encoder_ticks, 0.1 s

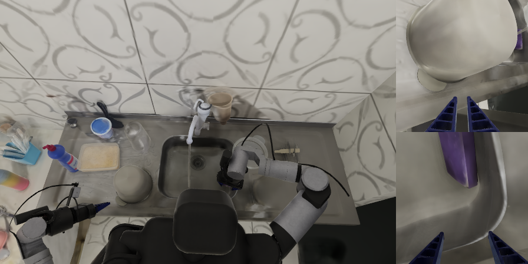R joints -91 -68 81 -120 -96 75 1, 287 -156 50, -2 2 -100, -30 -95 -1, 53. L joints 39 42 59 -112 117 92 108, 173 390 116, 52 -60 -61, -12 -76 64, 14. Camera 0 1 1128, 48 0 -88, 4 -100 2
1011,1275,2975,678,959,2897,2057,53,2495,2527,2717,775,3384,3098,3278,14

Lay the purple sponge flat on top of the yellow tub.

1001,1292,2994,638,1025,2899,2113,54,2495,2527,2717,775,3383,3098,3278,15
